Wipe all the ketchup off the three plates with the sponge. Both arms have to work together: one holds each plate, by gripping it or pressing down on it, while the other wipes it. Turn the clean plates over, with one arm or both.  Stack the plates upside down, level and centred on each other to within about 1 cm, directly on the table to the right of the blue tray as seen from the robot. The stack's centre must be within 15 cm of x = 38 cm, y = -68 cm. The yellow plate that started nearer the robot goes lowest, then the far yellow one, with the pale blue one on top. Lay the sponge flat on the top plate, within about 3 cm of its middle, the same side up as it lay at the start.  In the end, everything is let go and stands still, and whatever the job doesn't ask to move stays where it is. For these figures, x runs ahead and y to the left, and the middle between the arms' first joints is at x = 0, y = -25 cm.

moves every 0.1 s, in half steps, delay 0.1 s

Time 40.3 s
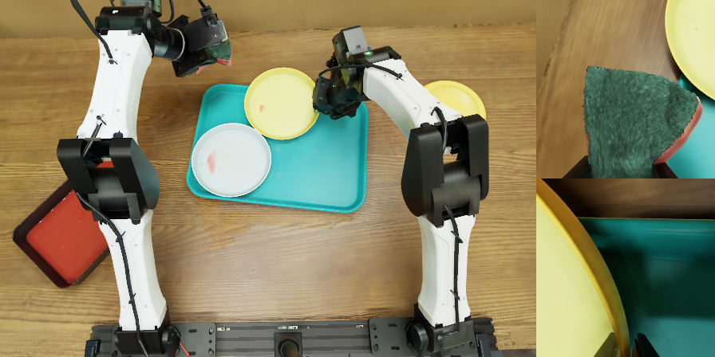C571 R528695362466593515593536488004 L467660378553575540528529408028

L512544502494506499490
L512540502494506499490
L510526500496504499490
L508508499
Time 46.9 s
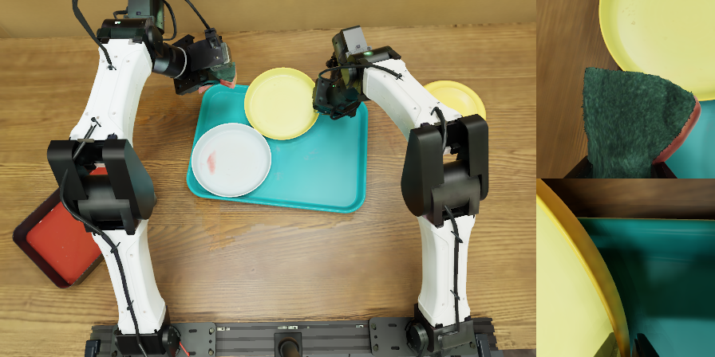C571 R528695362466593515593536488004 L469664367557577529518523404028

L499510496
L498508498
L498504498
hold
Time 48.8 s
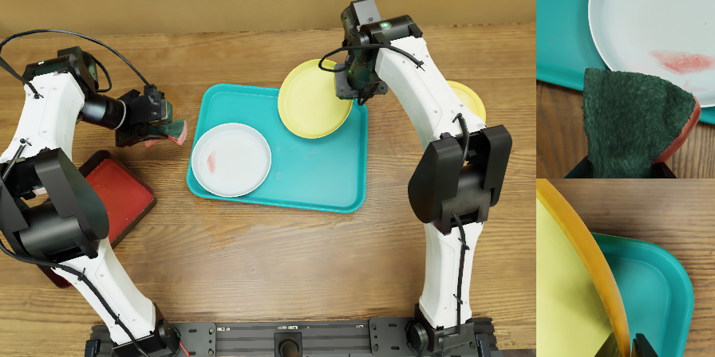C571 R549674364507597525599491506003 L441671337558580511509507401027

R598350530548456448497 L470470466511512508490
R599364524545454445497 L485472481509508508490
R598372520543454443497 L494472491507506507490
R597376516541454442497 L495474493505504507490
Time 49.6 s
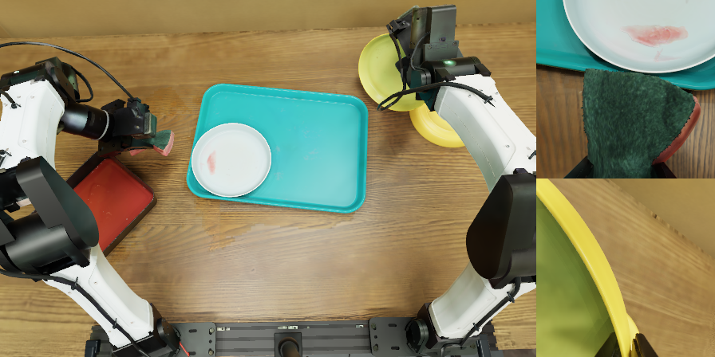C571 R586651374544559568568429518003 L436669331557581510503510401027

R581410513531450432497 L496494499
R570418515529448430497
R560428517529444430497
R549436521529440428497
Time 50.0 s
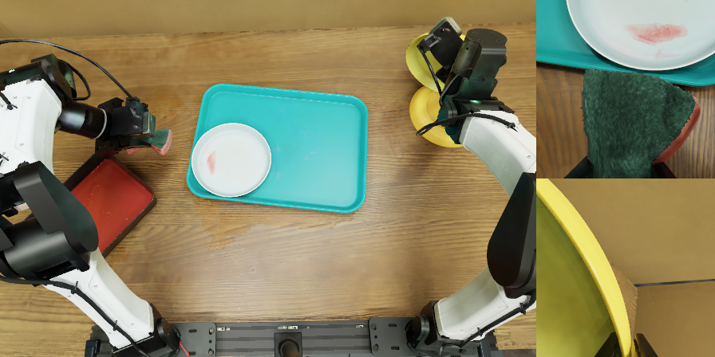C571 R606645375551529581537408510003 L435667331556582511503512401027

R522480524522442435497
R495530528513446439497
R465550522506452458497
R452540516503458474497
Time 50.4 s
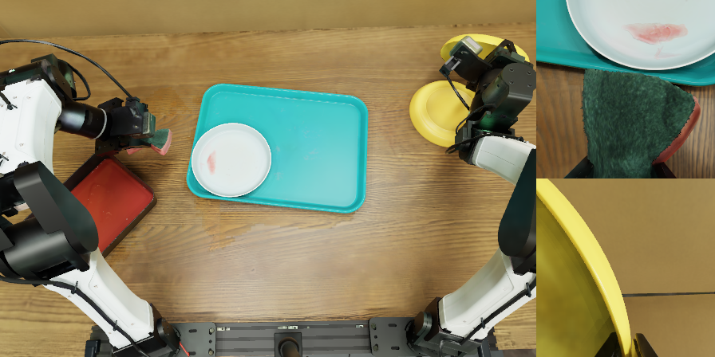C571 R617647376546505589508400502003 L435668331556582511503512401027

R451504503507466483497
R454502494506470489497
R457504492503474492497
R460506495499474494497
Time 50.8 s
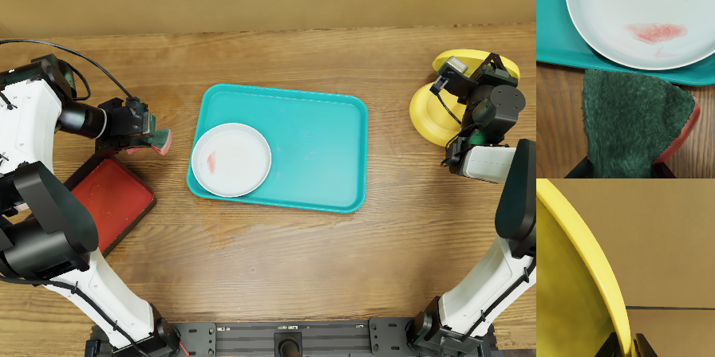C571 R615652374541500591501400499003 L435668331556582511503512401027

R463504501499476494497
R464502506497476495497
R466502508497476495497
R466502508497476495497
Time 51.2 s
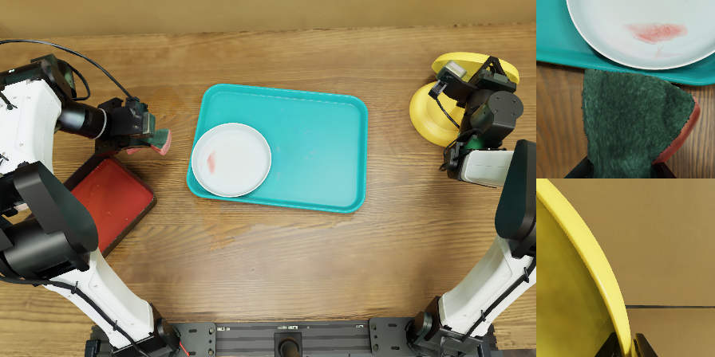C571 R614653372540498591500400498003 L435668331556582511503512401027

R466502508497476495497
R466502508497476495497
R468502508497476495497
R470502509498478498497
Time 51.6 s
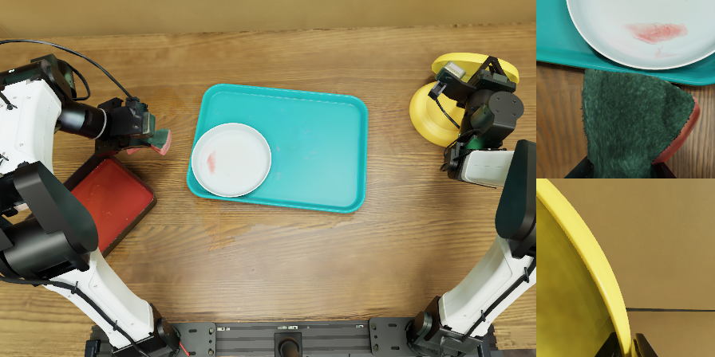C571 R614653373539498592499400499003 L435668331556582511503512401027

R470502507498482500497
R472502507498484502497
R472502507500484502497
R475498506500484502497
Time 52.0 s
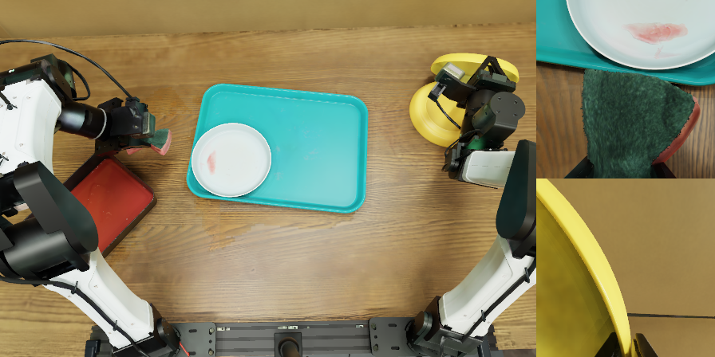C571 R613653373537498593497400499003 L435668331556582511503512401027

R475500506500484502497
R476488510500484502497
R475478512500486502497
R477474512502486502497
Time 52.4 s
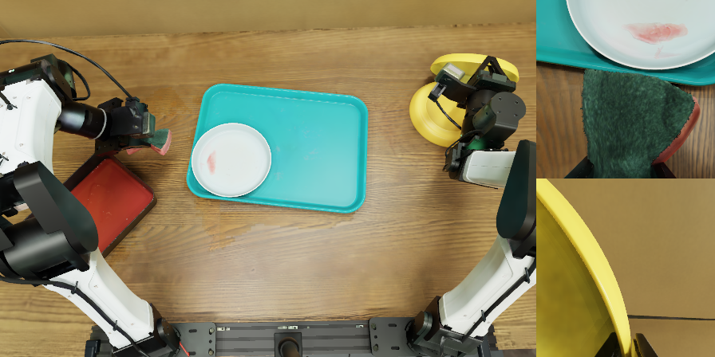C571 R613653373536499593497400500003 L435668331556582511503512401027

R479474513504488503497
R480482511504488503497
R480488509504488503497
R479492506504488503497
R477498504504488503497
R477500504504488503497
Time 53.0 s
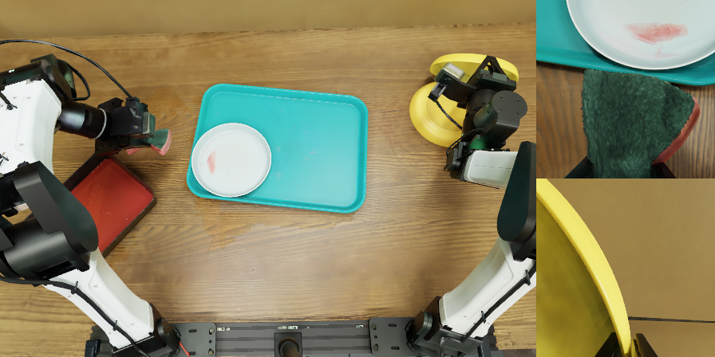C571 R613653373535500594497400501003 L435668331556582511503512401027

R479500504502488502497
R481500507502488502497
R481500507502488502497
R481500507502488502497
R481500507502488502497
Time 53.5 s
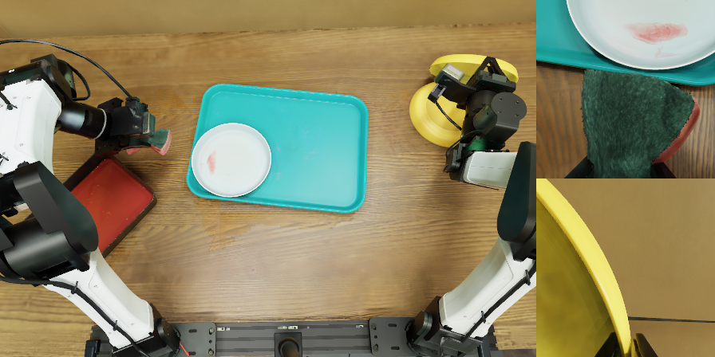C571 R612653372535499594497400500003 L435668331556582511503512401027

R482500507502490502497
R487500506502492502497
R493500505
hold
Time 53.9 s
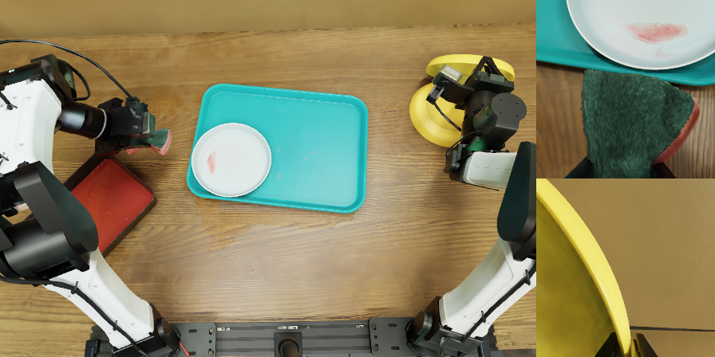C571 R611653373531499595497400500003 L435668331556582511503512401027

hold
hold
R498502487497502504540
R495504473495502503540
R490506445491502503525
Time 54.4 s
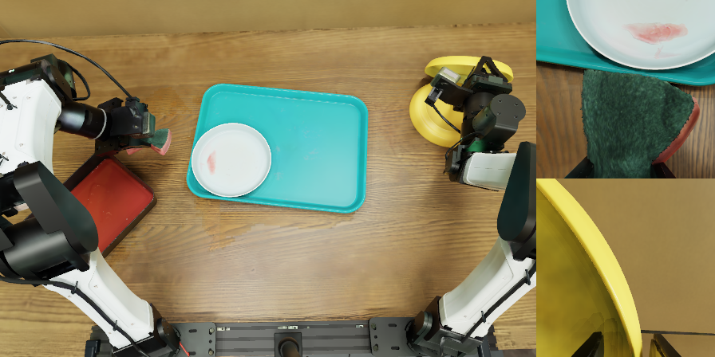C571 R610657372530503595500400503030 L435668331556582511503512401027

R487484428494504499500
R486474422494504497500
R490464429499504496500
R492484442499504496500
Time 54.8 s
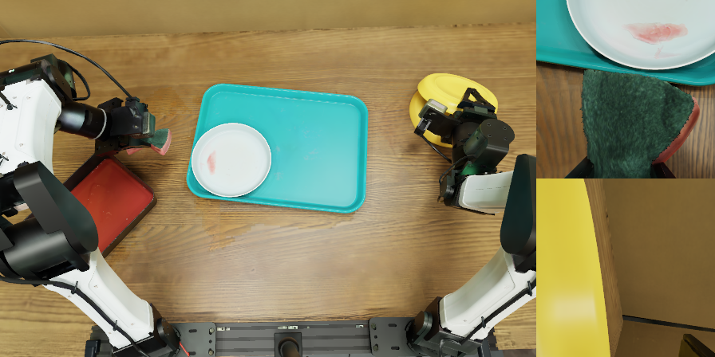C571 R605670359528521594506402520043 L435668331556582511503512401027

R495506448497504495500
R499522463495504495500
R502528476495504495500
R501518470491504496500
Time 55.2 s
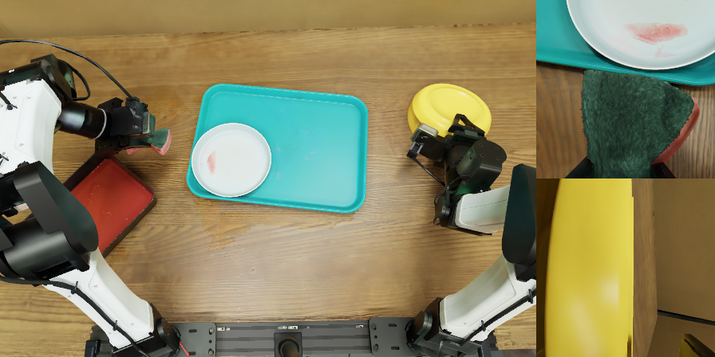C571 R602680349526532591510405530043 L435668331556582511503512401027

R498504457489504496500
R492488442484504497500
R492484433482504499500
R493464438478504498500
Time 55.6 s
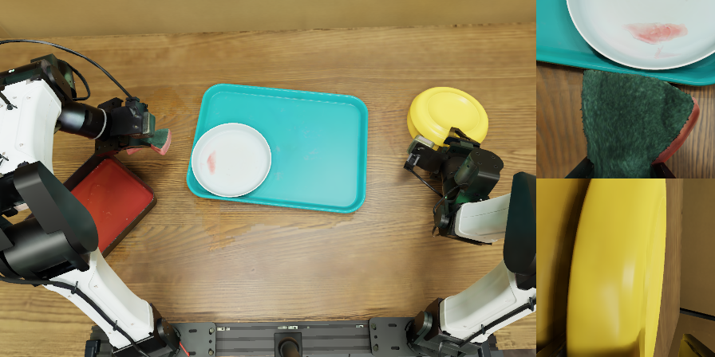C571 R600684342526541588512409539043 L435668331556582511503512401027

R495440448478504498500
R480372484485510503500
R460344505482518511500
R430350536491534519500
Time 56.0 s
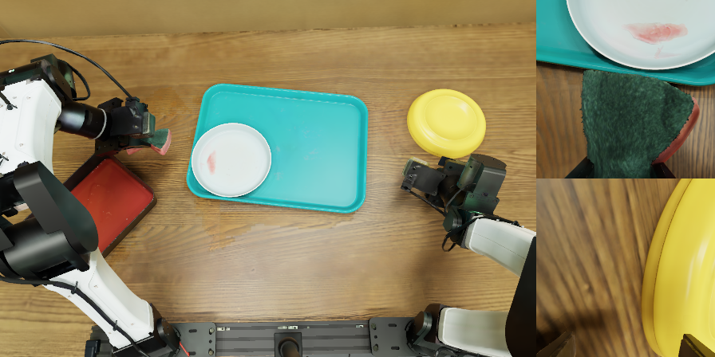C571 R593689326519572567522431569043 L435668331556582511503512401027

R413374551500552522500
R399418541497564528500
R398440536492572531500
R394446538492574535500
